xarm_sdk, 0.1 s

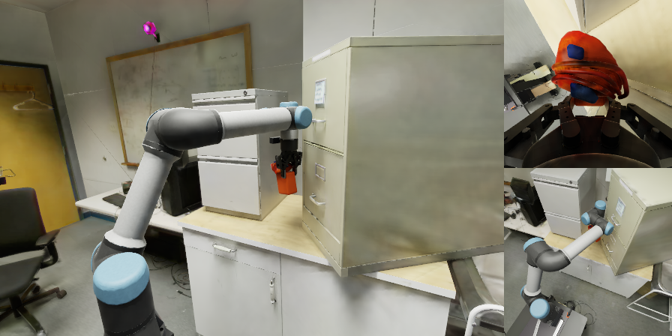R 704 -123 308, 2 3 -100, 91 -41 0, 53. Camera -253 -555 592, 81 53 -24, 54 -84 -5
arm.set_servo_cartesian([704.1, -123.4, 307.8, 179.7, -1.7, 66.1])
arm.set_gripper_position(530)

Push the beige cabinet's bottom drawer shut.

arm.set_servo_cartesian([708.7, -116.8, 217.3, 180.3, -6.8, 66.0])
arm.set_gripper_position(143)
